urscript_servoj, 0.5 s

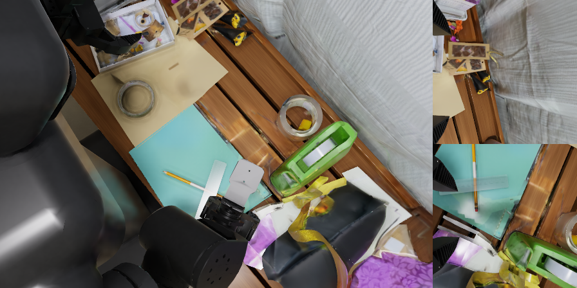R joints 25 -21 23 -140 25 89 31, 214 -191 151, 24 12 -96, 51 -86 2, 58. L joints 58 11 5 -141 6 25 -2, 261 242 238, 80 -10 -59, -14 -99 -3, 94. Camera 156 -214 1119, 11 16 -98, 83 -55 0
servoj([0.4391, -0.3602, 0.3973, -2.4486, 0.4357, 1.5587, 0.5383]) # right
rq_move(99) # right
servoj([1.0058, 0.1940, 0.0847, -2.4616, 0.0982, 0.4336, -0.0369]) # left
rq_move(0) # left

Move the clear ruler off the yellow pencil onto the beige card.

servoj([0.3920, -0.1648, 0.5537, -2.1099, 1.0038, 1.4662, 0.9171]) # right
rq_move(130) # right
